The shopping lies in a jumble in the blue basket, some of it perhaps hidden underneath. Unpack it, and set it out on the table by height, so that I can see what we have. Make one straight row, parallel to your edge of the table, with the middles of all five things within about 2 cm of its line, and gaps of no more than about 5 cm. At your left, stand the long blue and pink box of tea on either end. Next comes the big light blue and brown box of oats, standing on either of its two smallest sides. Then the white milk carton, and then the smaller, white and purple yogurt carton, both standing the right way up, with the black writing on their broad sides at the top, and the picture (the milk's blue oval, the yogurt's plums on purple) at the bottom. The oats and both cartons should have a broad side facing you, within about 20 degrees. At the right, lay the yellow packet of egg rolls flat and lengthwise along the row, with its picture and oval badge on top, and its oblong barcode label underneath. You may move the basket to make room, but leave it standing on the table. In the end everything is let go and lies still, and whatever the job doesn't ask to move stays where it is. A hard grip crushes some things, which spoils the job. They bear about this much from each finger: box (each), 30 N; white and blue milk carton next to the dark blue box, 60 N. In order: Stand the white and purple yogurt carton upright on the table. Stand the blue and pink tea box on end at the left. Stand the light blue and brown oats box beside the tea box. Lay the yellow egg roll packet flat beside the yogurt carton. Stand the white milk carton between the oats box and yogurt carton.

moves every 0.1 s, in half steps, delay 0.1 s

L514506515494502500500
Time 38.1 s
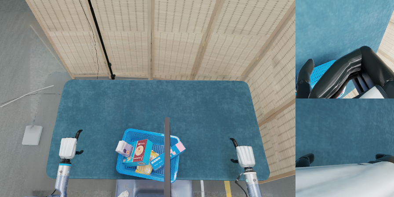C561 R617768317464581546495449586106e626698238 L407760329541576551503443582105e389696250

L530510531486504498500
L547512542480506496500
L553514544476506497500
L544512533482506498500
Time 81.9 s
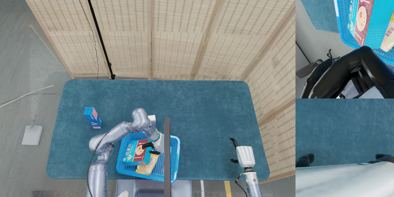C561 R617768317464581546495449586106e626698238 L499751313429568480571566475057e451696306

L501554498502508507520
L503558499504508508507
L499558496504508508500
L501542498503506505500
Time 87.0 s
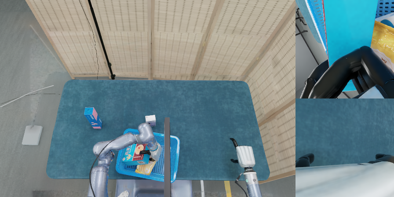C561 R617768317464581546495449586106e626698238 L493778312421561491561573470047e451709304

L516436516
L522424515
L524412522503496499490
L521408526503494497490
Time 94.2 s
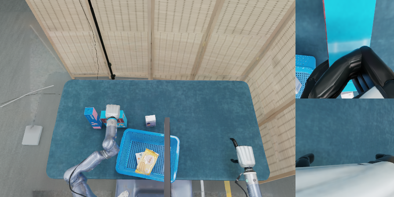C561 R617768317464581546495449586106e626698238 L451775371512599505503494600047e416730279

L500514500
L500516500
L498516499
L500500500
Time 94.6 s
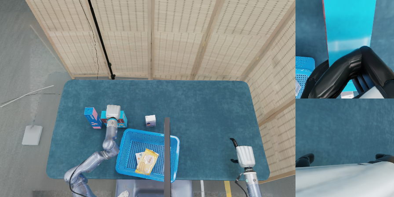C561 R617768317464581546495449586106e626698238 L452776372512599506504493600047e416731278

L500500500
hold
hold
hold
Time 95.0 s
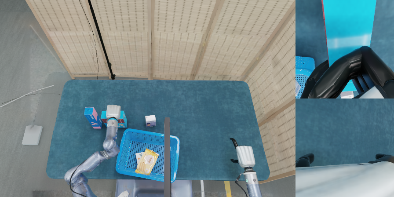C561 R617768317464581546495449586106e626698238 L452776372511599506503494600047e416731278

R478496510499494497500 L500502500500500500533
R457494518495490496500 L500502500500500500533
R437490526493486496500 L500500500500500500526
R434490530492484493500 L501502498500500500506
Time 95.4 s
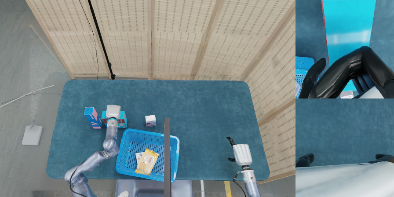C561 R609767320463583542489452587106e626695241 L452776372511599506503494600069e416731278

R443492526494486494500
R442492524494486494500 L498486499
R436492524494484494500 L494470500
R431490526493484496500 L493460502500502500500
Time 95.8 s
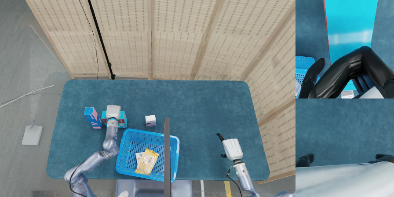C561 R599766324464586535479456588106e625691245 L452775372512599506503494600069e415730279

R431492525494484494500 L482454509494504500500
R428494523492484493500 L472450516489504501500
R428494521492484493500 L466444523491504503500
R428496517492482493500 L467454523489504503500
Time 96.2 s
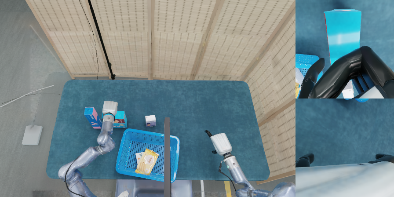C561 R583765329465590525466463587106e624687253 L447765374510600499506500600069e411719283

R426498514492482493500 L467460525487506502500
R427498513494482494500 L464464527487504502500e491426522
R426500508494482494500 L482476517492502499500
R427504504492484493500 L496490505
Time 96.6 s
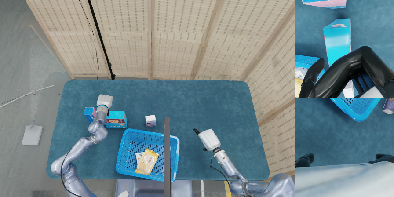C561 R571765331467593517456469584106e621684259 L441759378508599491509508599069e409709286

R426504502491484495500
R423508497491482495500
R423510492492482493500
R423510490491484495500
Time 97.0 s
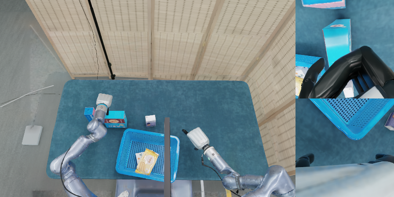C561 R555767331471596507443477579106e617683267 L441759378509599490509509599069e409707287

R424512489491484495500
R425516485491482495500
R426516481491484495500
R429516478493484496500
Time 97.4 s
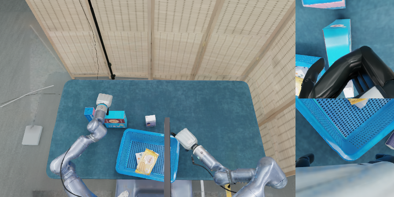C561 R543770329475597500435483574106e612683274 L441759378508599490509509599069e409707287

R429518473493484496500
R431520474492484493500
R431522472491484495500
R432524470491484495500
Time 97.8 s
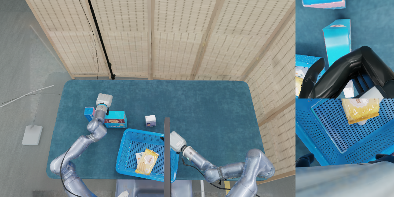C561 R527773324480598492426490566106e604685284 L441759378508599490509509599069e409707287

R437524467492486493500
R436524469492486493500
R440522471493486496500
R448520473495488496500
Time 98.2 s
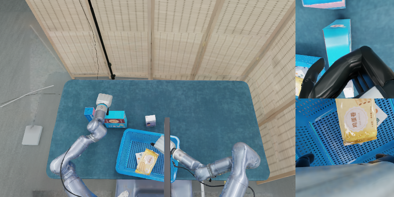C561 R515778318485598485419497559106e594687291 L441759378508599490509509599069e409707287

R462516480495492496500
R469512484497492497500
R475510488499494497500
R477510486497494497500
